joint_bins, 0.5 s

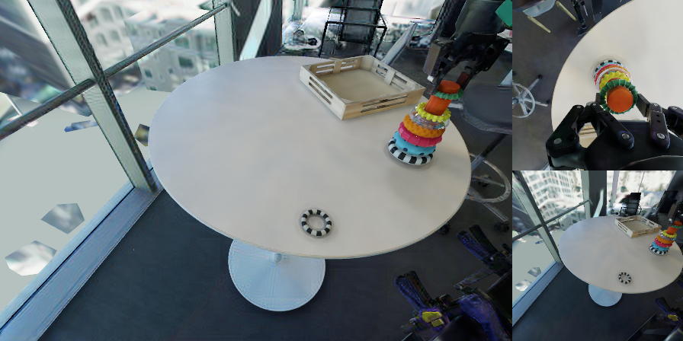R joints 8 2 -18 -127 0 126 10, 511 -97 182, -5 -1 -100, 33 94 -3, 63. Camera 276 493 443, 60 -33 -73, -48 -88 1

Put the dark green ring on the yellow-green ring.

128 128 128 120 131 142 126 65
